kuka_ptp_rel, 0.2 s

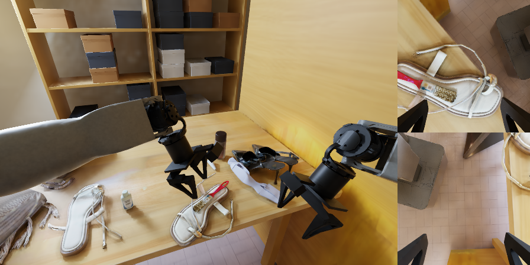R joints -88 -68 87 119 -31 -31 73, 445 -162 139, -13 45 -89, 96 28 1, 80. L joints 90 47 -88 -101 30 29 76, 539 56 151, -17 -43 -89, -93 38 -1, 76. Torso joints -491. Base. Camera 148 58 530, 87 0 -49, 0 -100 0

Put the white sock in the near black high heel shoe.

R: GRIP(79.7)
L: PTP_REL {A1 -0.59, A2 4.49, A3 0.24, A4 -4.49, A5 0.49, A6 3.18, A7 -1.70}
L: GRIP(76.4)
